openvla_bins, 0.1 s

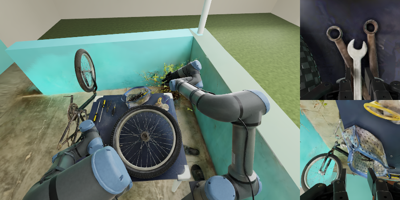R 110 -144 1122, -68 30 67, -11 86 -49, 34. L -312 383 926, 12 80 59, -99 15 1, 23. Camera 969, -2 -67 -74

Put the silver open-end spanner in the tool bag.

128 128 128 128 128 128 99 128 129 128 128 128 128 68
